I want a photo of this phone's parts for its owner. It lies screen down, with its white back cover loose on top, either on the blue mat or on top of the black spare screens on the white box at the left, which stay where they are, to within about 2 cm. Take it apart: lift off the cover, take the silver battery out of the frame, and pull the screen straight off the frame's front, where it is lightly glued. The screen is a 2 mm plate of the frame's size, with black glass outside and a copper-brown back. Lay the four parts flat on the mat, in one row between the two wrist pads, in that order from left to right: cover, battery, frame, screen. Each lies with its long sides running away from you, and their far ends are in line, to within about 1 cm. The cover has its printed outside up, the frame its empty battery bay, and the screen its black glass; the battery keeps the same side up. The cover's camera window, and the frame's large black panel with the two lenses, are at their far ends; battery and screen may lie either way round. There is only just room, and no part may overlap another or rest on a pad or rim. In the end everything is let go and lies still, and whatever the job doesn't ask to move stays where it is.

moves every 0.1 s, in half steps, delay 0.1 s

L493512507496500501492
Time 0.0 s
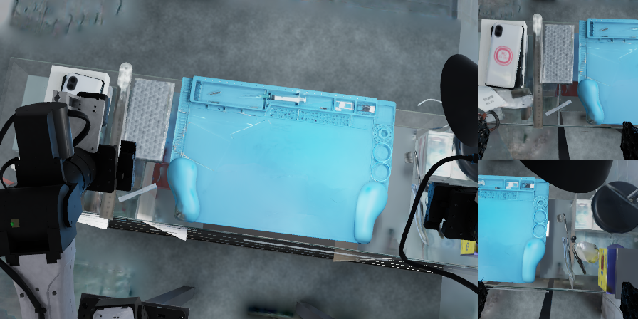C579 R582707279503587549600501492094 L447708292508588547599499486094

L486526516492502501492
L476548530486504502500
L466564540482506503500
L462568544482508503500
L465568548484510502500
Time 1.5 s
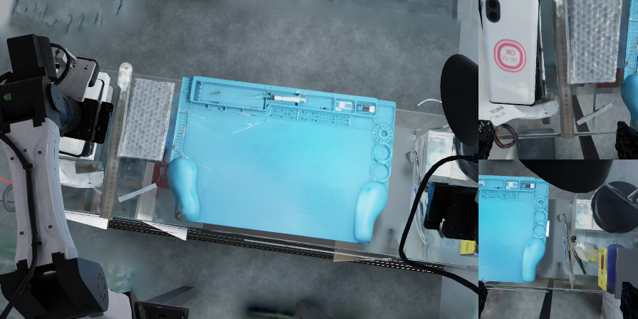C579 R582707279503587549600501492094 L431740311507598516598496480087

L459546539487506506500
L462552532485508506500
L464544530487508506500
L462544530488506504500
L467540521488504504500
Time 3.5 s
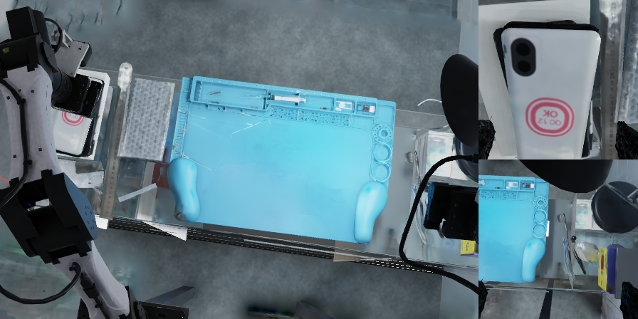C579 R582707279503587549600501492094 L419761325504600504597497475087

L497504494
L501502492
L503502491
L503500491
L503500493
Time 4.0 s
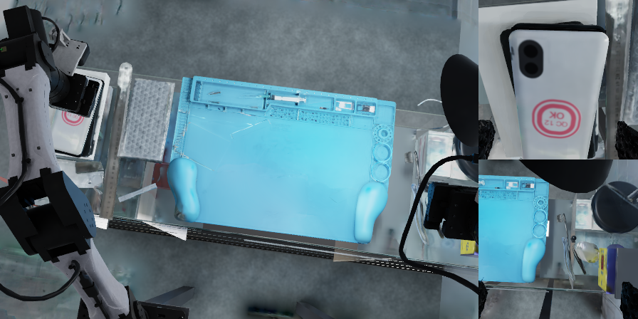C579 R582707279503587549600501492094 L418762325503600504597498475087

L503500495
hold
hold
hold
hold
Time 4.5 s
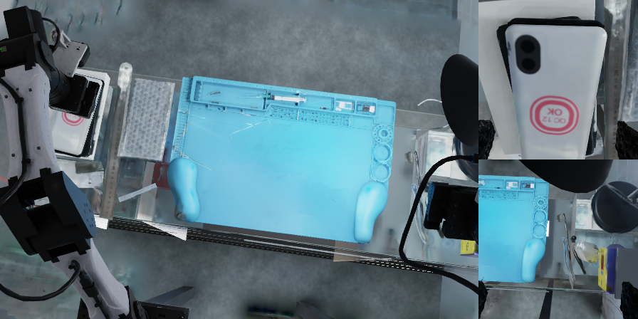C579 R582707279503587549600501492094 L418762324504600503597497475087

L500512498
L497522496
L497530496
L497538496
L496534499
L494532503
L494528503506500501500
L495528505506500501500
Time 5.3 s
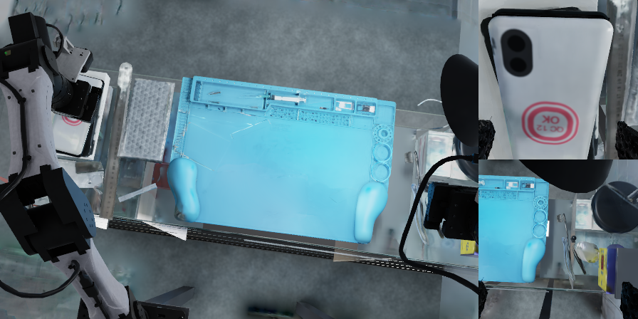C579 R582707279503587549600501492094 L418766323504600501597496475087

L494528503
L495518507506500501500
L495514505
L497510505
L498510502
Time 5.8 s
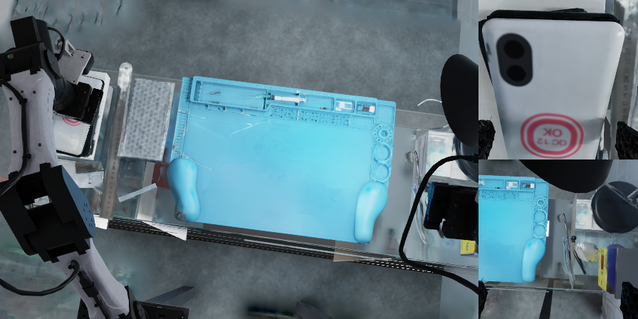C579 R582707279503587549600501492094 L418769323504600502597497475087

L498510500
L498510500
L498506500
L496500503
L499496504
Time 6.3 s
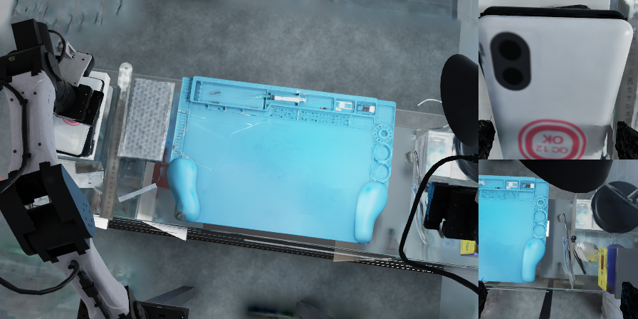C579 R582707279503587549600501492094 L418771323504600502597497475087

L500494502
L500494500
L500494500
L500494498
L500494500
L500494500
L500494500
L500488500
L500484500
L500484500
L500484500
L500490500
L500494500
L500494500
L500494500
L500494500
L500494500
L500494500500500500479
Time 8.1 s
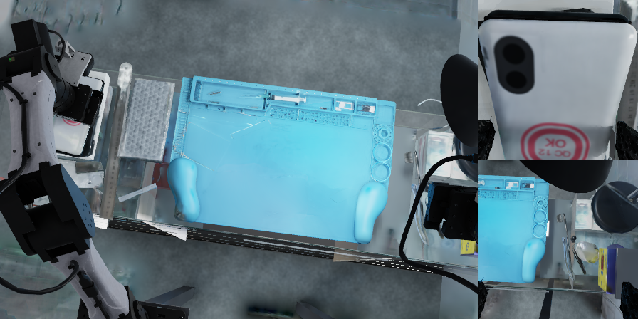C579 R582707279503587549600501492094 L418771323504600503597497475087

L500494500500500500479
L500494500500500500490
L500494500500500500493
L500494500500500500493
L500494500500500500493
L500488500
L502482500
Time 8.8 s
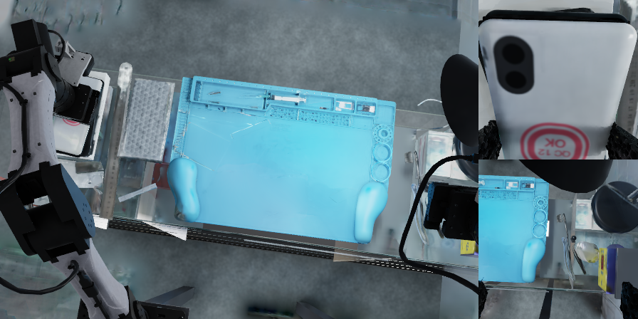C579 R582707279503587549600501492094 L418771323504600503597497475074

L518466497
L534452495502496502490
L557448489502494502490
L579450486502492502490
L590462482500492500490
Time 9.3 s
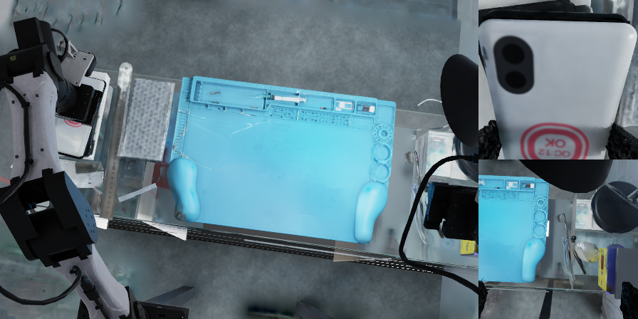C579 R582707279503587549600501492094 L421765322503600503597498475074

L594484469496490499490
L591502464492488499490
L591508464492486499490
L567506473496486499490
L567506475498486500490
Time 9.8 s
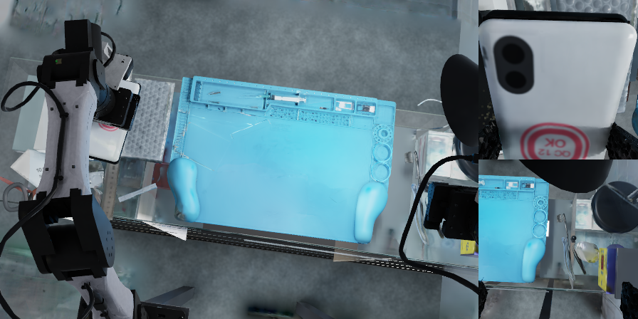C579 R582707279503587549600501492094 L440761318503600502597497475074

L569506475498486500490
L581508475498486500490
L570508483500490500490
L570512481500490500490
L570516481500488500490
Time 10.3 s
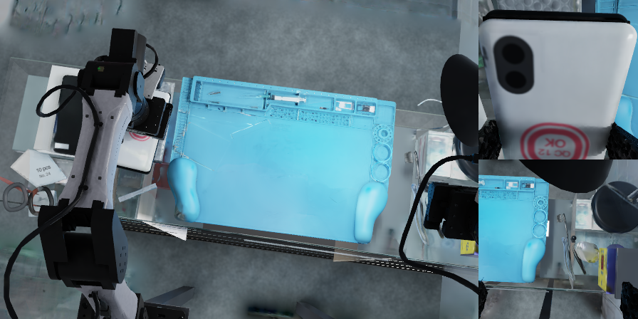C579 R582707279503587549600501492094 L454760313503600499597497477074

L582518479502486502490
L569516487504488501490
L569520489504488499490
L569522489504486499490
L579528486504486499490
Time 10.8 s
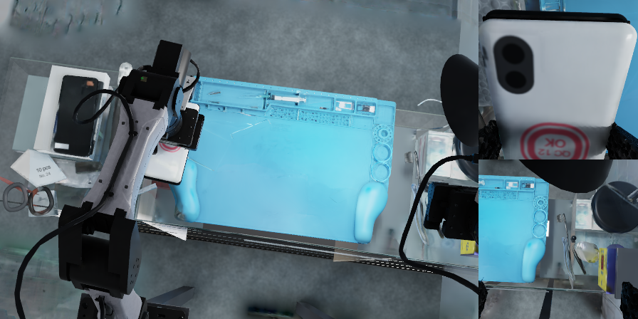C579 R582707279503587549600501492094 L468762308502600497598497479074

L567526490504488499490
L567534490504488499490
L561542490502486500490
L559550491500486500490
L553550492500488500490
